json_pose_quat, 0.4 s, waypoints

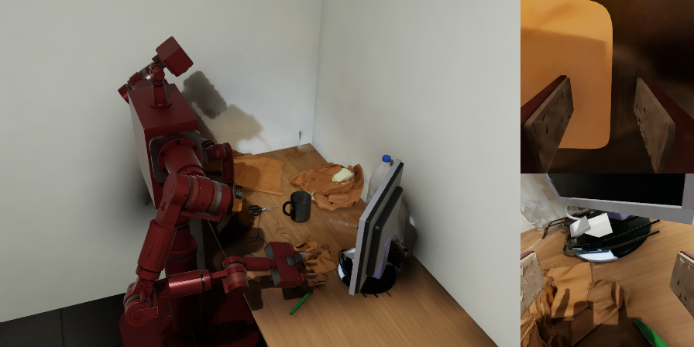R 341 -418 132, 93 0 -38, -13 -94 -31, 74. L 246 103 16, 0 -1 -100, -39 -92 1, 36. Camera -256 -1452 1305, 31 76 -56, 93 -38 0
{"right": {"position": [0.341, -0.418, 0.132], "rotation": [0.094, -0.817, 0.141, -0.551], "gripper": 0.074}, "left": {"position": [0.246, 0.103, 0.016], "rotation": [0.003, 0.980, -0.198, 0.002], "gripper": 0.036}}

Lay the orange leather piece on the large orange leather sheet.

{"right": {"position": [0.341, -0.419, 0.132]}, "left": {"position": [0.247, 0.103, 0.016], "rotation": [0.002, 0.980, -0.198, 0.004], "gripper": 0.000}}
